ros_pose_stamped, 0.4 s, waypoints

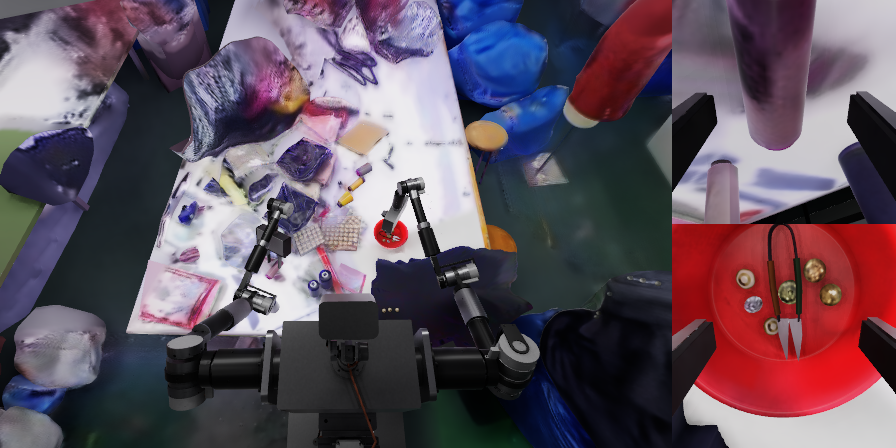R 629 -209 98, 1 0 -100, 87 -50 0, 60. L 481 301 58, -44 9 -89, -53 -83 18, 53. Camera -114 12 1415, 50 1 -87, 0 -100 -2
right_pose: {position: {x: 0.6293, y: -0.2094, z: 0.0982}, orientation: {x: 0.866, y: 0.500, z: 0.003, w: 0.000}}
right_gripper: {position: 0.0604}
left_pose: {position: {x: 0.4807, y: 0.3008, z: 0.0578}, orientation: {x: 0.928, y: -0.289, z: -0.231, w: 0.025}}
left_gripper: {position: 0.0525}

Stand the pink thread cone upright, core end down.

right_gripper: {position: 0.0603}
left_pose: {position: {x: 0.4793, y: 0.2968, z: 0.0267}, orientation: {x: 0.927, y: -0.295, z: -0.231, w: 0.021}}
left_gripper: {position: 0.0522}
